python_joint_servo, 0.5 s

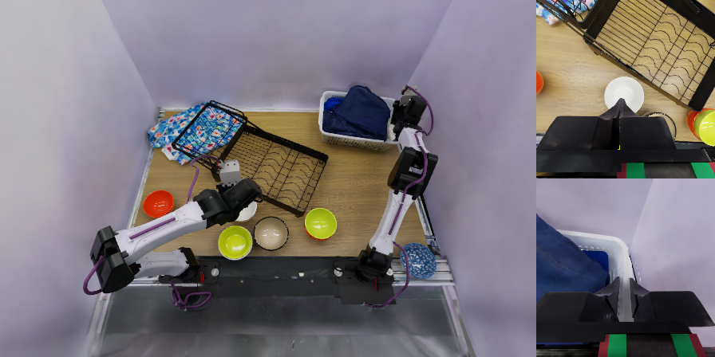R joints -21 142 117 4 -7 -14, 647 -541 102, 90 -23 -37, -17 -97 18, 19. L joints -56 66 53 -46 -40 -53, 221 138 151, 75 3 -66, 11 -99 7, 0. Camera -162 36 949, 49 -1 -87, 0 -100 1
right.servo_j([-0.371, 2.478, 2.040, 0.065, -0.114, -0.240])
right.gripper.move(0.019)
left.servo_j([-0.976, 1.150, 0.916, -0.795, -0.694, -0.917])
left.gripper.move(0.000)

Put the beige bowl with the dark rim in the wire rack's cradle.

right.servo_j([-0.389, 2.538, 2.206, -0.152, -0.102, -0.308])
right.gripper.move(0.012)
left.servo_j([-1.315, 1.593, 1.277, -1.096, -0.823, -1.305])
left.gripper.move(0.029)
